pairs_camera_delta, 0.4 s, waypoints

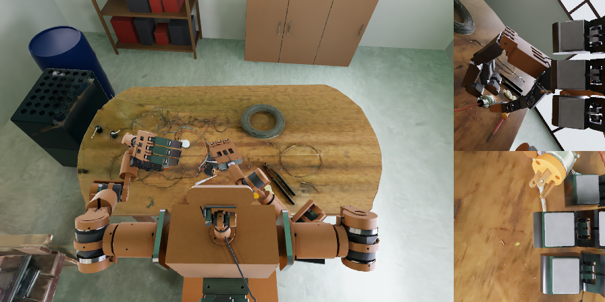R -67 101 1315, -11 84 53, -49 42 -76, 15, tips -138 -55 128, -139 -97 120, -87 -100 114, -68 -126 102. L -241 52 1168, 64 28 71, 72 -55 -43, 35, tips -134 62 126, -131 103 124, -106 129 121, -81 153 114. Camera 1283, -3 -53 -85

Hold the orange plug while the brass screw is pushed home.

R: position x=-1 y=-13 z=-21 rotation rx=-7.6 ry=-1.2 rz=+4.0 grip=-2 thumb thumb_x=+0 thumb_y=+0 thumb_z=+0 index index_x=+0 index_y=-1 index_z=+1 middle middle_x=+0 middle_y=+0 middle_z=+0 ring ring_x=+0 ring_y=+0 ring_z=+0 | L: position x=-1 y=-1 z=+1 rotation rx=+0.0 ry=-0.1 rz=+0.0 grip=-1 thumb thumb_x=+0 thumb_y=+0 thumb_z=+0 index index_x=+0 index_y=+0 index_z=+1 middle middle_x=+0 middle_y=+0 middle_z=-1 ring ring_x=+1 ring_y=-1 ring_z=+0
